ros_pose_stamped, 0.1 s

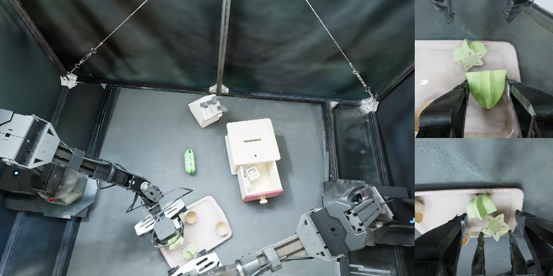R -196 42 76, 22 12 -97, -55 84 -2, 55. L -135 96 48, -54 -41 -73, -62 79 1, 41. Camera -199 5 940, 42 2 -91, 9 -100 2
right_pose: {position: {x: -0.1962, y: 0.0418, z: 0.0755}, orientation: {x: -0.285, y: 0.950, z: 0.026, w: 0.123}}
right_gripper: {position: 0.0552}
left_pose: {position: {x: -0.1352, y: 0.0963, z: 0.0481}, orientation: {x: 0.304, y: -0.879, z: 0.115, w: 0.347}}
left_gripper: {position: 0.0408}

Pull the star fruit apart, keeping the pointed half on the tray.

right_pose: {position: {x: -0.1812, y: 0.0417, z: 0.0685}, orientation: {x: -0.342, y: 0.932, z: 0.026, w: 0.115}}
right_gripper: {position: 0.0660}
left_pose: {position: {x: -0.1352, y: 0.0963, z: 0.0480}, orientation: {x: 0.304, y: -0.879, z: 0.115, w: 0.347}}
left_gripper: {position: 0.0000}
